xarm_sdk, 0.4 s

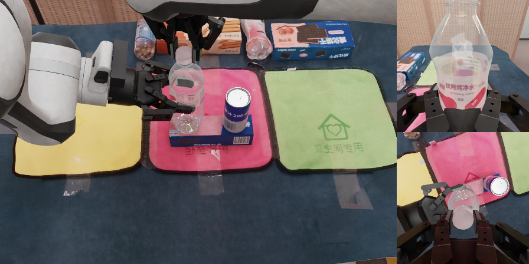R 485 38 292, 0 0 -100, -32 -95 0, 30. L 483 37 163, 0 -96 -27, -100 0 0, 54. Camera -1 31 813, 52 -2 -85, -4 -100 0
right.set_servo_cartesian([484.8, 37.7, 291.8, -179.8, -0.2, -18.4])
right.set_gripper_position(302)
left.set_servo_cartesian([483.3, 36.9, 163.4, 179.2, -74.4, -89.2])
left.set_gripper_position(540)

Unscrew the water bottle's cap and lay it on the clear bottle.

right.set_servo_cartesian([483.7, 37.2, 303.7, -180.0, 0.3, -14.0])
right.set_gripper_position(0)
left.set_servo_cartesian([483.7, 37.1, 164.5, 178.9, -74.4, -88.8])
left.set_gripper_position(136)
